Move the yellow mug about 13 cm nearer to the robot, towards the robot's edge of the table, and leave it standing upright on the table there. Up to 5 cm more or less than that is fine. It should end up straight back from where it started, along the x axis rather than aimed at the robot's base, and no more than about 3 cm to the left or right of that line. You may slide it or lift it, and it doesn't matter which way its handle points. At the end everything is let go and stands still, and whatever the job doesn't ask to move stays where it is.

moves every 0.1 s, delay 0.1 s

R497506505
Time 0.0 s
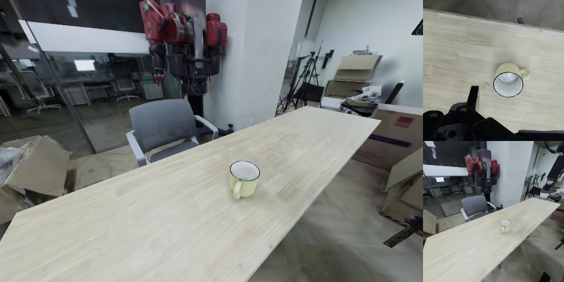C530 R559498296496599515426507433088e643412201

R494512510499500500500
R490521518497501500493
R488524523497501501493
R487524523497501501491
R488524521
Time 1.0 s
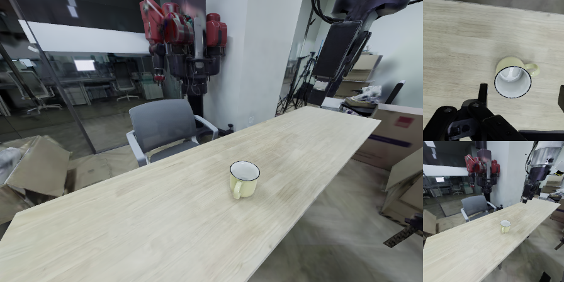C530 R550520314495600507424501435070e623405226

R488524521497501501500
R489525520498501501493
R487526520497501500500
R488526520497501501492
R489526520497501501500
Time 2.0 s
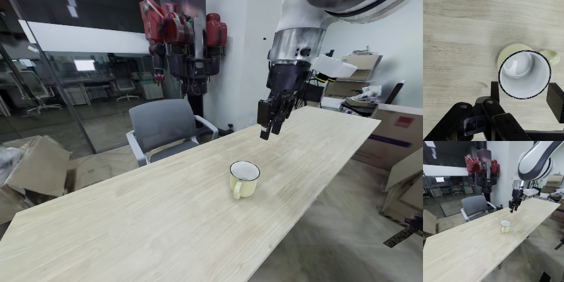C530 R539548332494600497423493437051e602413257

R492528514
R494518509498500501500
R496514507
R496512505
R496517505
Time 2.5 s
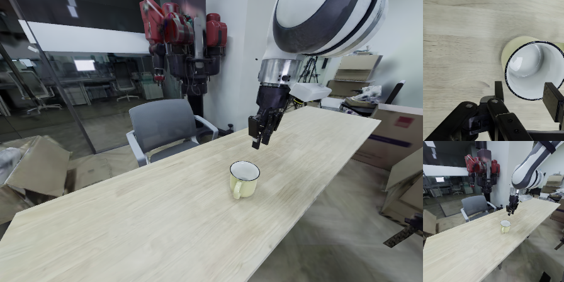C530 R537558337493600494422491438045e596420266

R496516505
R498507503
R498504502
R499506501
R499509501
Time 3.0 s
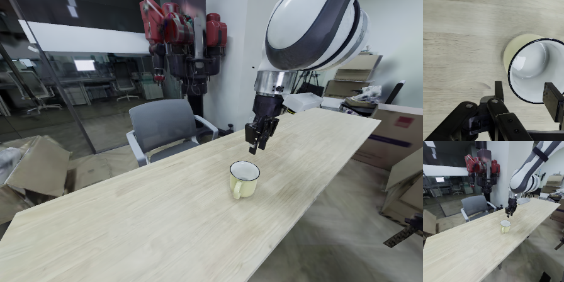C530 R536564339493600494422491438045e593423269

R499509501
R498507501
R498507502
R499505502
R499502501
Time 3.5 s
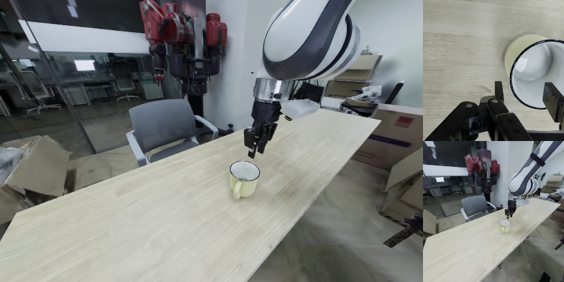C530 R535568339493600494422491438045e592425271

hold
hold
hold
hold
R499508500
R498517500
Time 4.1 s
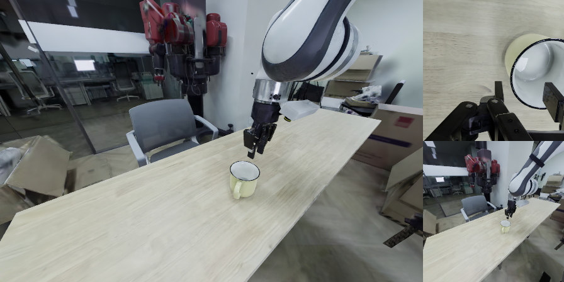C530 R535568339493600494422491438045e592426272

R497527501
R497527502
R498516502
R498512501
R499512501
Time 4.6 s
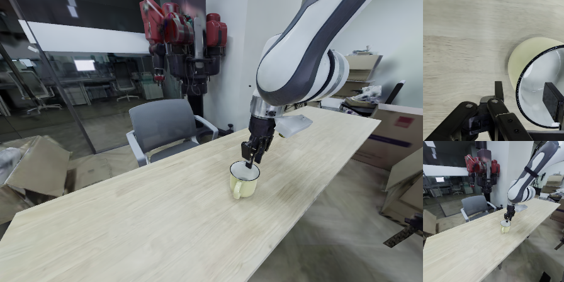C530 R535578339493600494422491438045e588431277

R499516501
R499514501
R498507501
R499505501
R500507501
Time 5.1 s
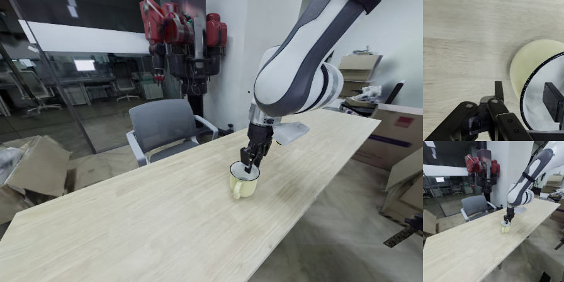C530 R534583339493600494422491438045e587434279

R500509501
R499508501
R498506501500500500460
R499505500500500500460
R499503500500500500460
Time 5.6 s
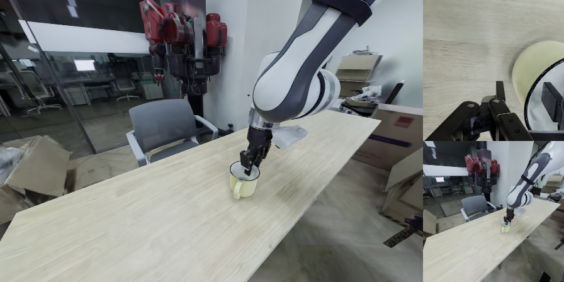C530 R534586339493600494422491438038e586436280

R499502501500500500466
R499501501500500500475
R500501500500500500484
R500501500500500500489
R500501500500500500489
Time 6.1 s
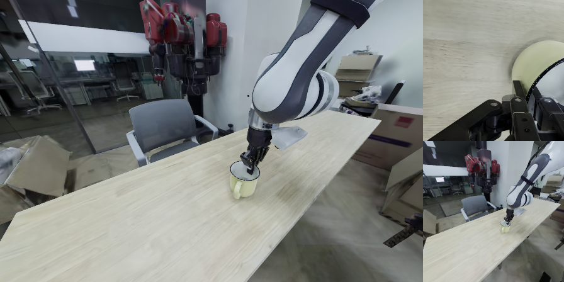C530 R534586339493600494422491438010e586435280

R502495498500500500489
R503489496
R510482487
R515478481
R520483474
R520489473
R521495472
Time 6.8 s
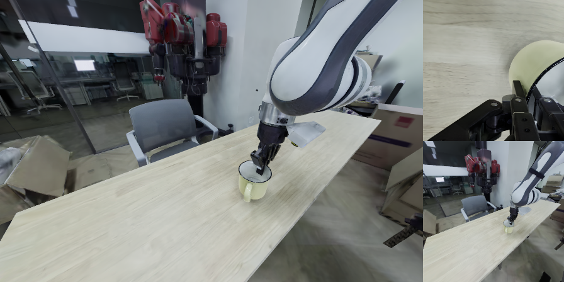C530 R542580329493600494422491438010e591427274

R521497472
R513497483
R510500486
R509501487
R513503483
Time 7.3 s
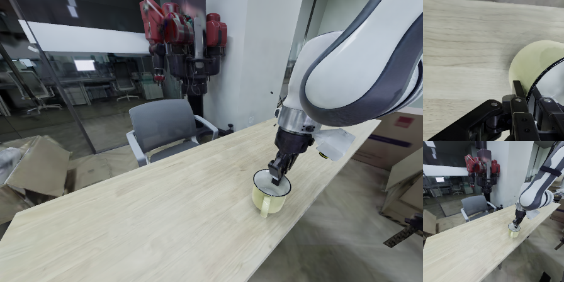C530 R549581320493600494422491438010e594423271

R508500490
R504501495
R503503496
R505505494
R503504495
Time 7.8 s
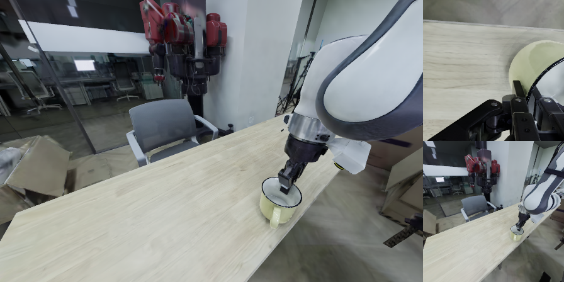C530 R553583315493600494422491438010e594423270

R502502496
R501500498
R501503499
R500505500
R500505500
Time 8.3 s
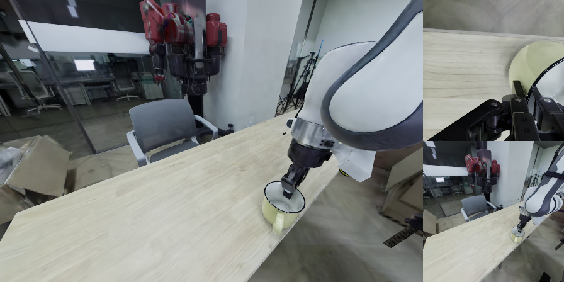C530 R554585313493600494422491438010e594424271

R499502501
hold
hold
hold
R499500500501501500535
R499499500501501500535
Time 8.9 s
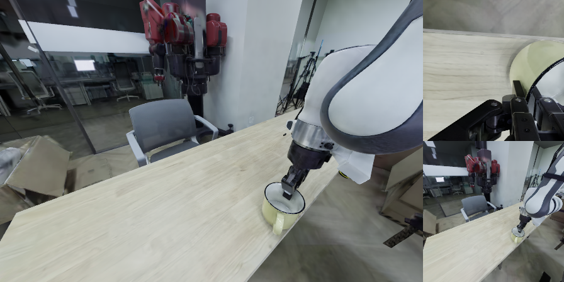C530 R554586314493600494422491438010e594424272

R499495500501500499535
R500492499500500499526
R501478500500500500517
R501467499500500500509
R502455498
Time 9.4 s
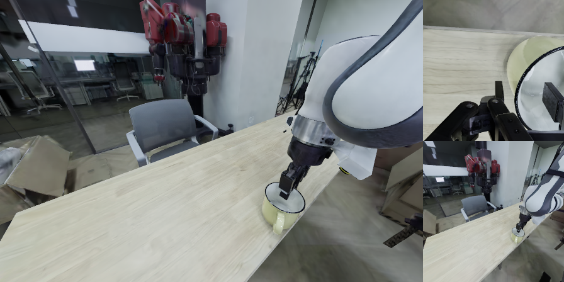C530 R553581314493600495422491438045e595421268

R501452498
R502459499
R503467498
R503484498
R502495498
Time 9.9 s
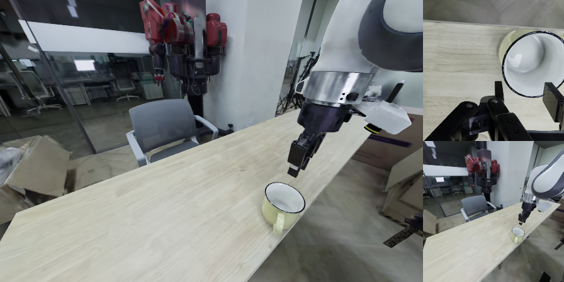C530 R553561314493600495422491438045e604412254

R501501499
hold
hold
hold
hold
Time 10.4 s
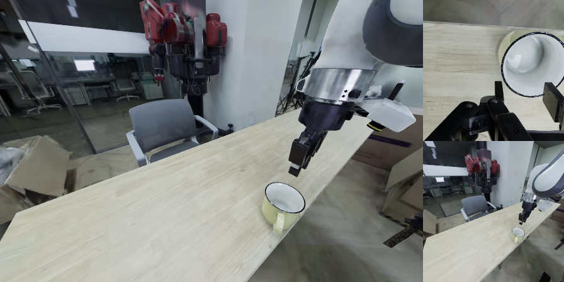C530 R554561313493600495422491438045e605411253

hold
hold
hold
hold
hold
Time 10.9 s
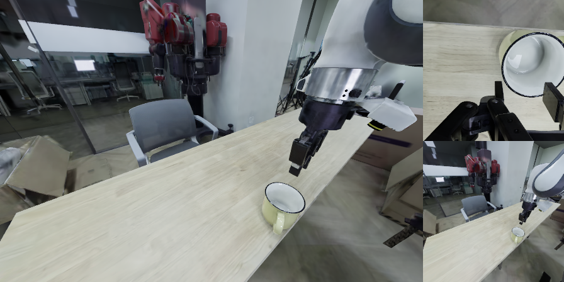C530 R554561313493600495422492438045e605411253

hold
hold
hold
hold
hold
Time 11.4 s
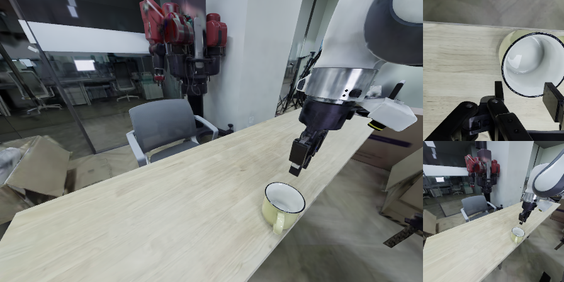C530 R554561313493600495422492438045e605411253

hold
hold
hold
hold
hold
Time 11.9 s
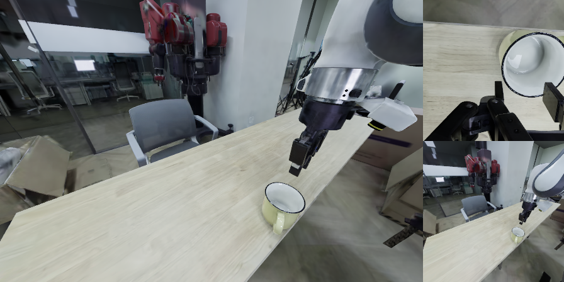C530 R554561313493600495422492438045e605411253

done
